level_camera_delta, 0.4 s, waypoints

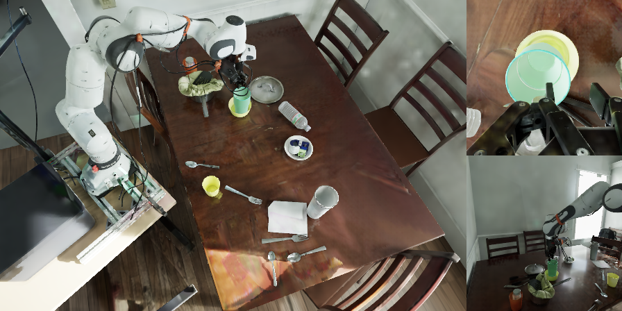R 18 1106 967, 2 100 -4, -76 4 65, 44. Camera 1296, 1 89 46, 100 -1 0

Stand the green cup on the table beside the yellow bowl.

R502560503503499501501
